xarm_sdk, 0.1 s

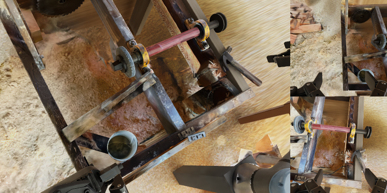R 400 -360 344, 37 2 -93, 12 -99 2, 88. L 375 312 428, 48 2 -87, 1 -100 -2, 88. Camera 393 278 866, 11 -35 -93, -48 -84 25
right.set_servo_cartesian([399.6, -360.3, 343.7, 178.6, -21.6, 7.5])
right.set_gripper_position(850)
left.set_servo_cartesian([375.1, 311.7, 428.3, -178.9, -29.0, -0.1])
left.set_gripper_position(850)

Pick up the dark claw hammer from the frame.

right.set_servo_cartesian([416.5, -408.3, 256.0, 179.4, -14.3, 15.1])
right.set_gripper_position(844)
